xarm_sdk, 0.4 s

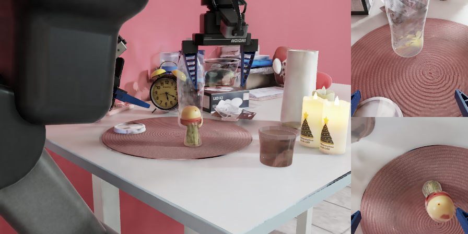R 319 -46 153, 1 0 -100, -86 50 -1, 100. L 252 164 87, 86 -24 -46, -25 -97 3, 100. Camera -286 -585 270, 65 73 -24, 75 -67 0
right.set_servo_cartesian([318.8, -46.1, 152.6, -179.5, 0.5, -120.2])
right.set_gripper_position(843)
left.set_servo_cartesian([251.6, 164.2, 86.8, 176.8, -62.7, -11.8])
left.set_gripper_position(838)

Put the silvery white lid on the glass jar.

right.set_servo_cartesian([330.7, -123.6, 188.1, -179.9, 0.4, -78.4])
right.set_gripper_position(850)
left.set_servo_cartesian([218.8, 214.2, 65.5, 179.4, -59.0, -9.3])
left.set_gripper_position(850)
